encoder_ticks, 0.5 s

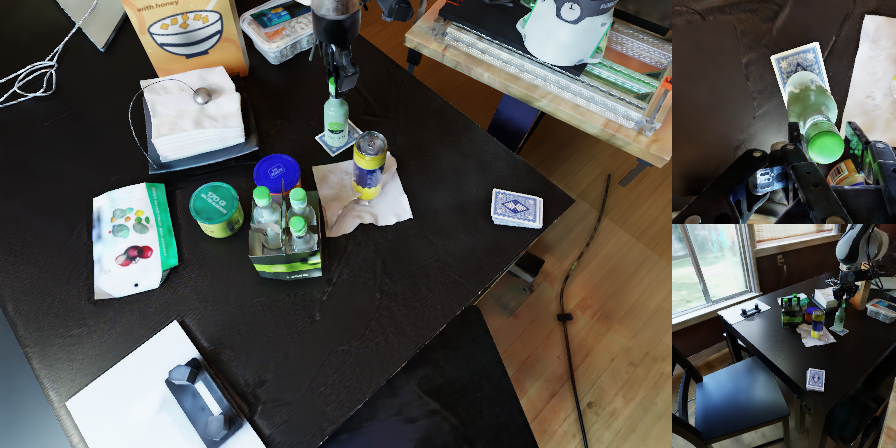R joints -26 13 -7 -137 3 150 -1, 423 -268 155, 0 0 -100, 54 84 0, 37. Camera 892 80 731, -37 -28 -89, -60 80 0
1757,2197,1972,487,2082,3760,2033,37

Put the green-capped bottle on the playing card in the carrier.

1761,2129,1966,490,2065,3691,2046,0
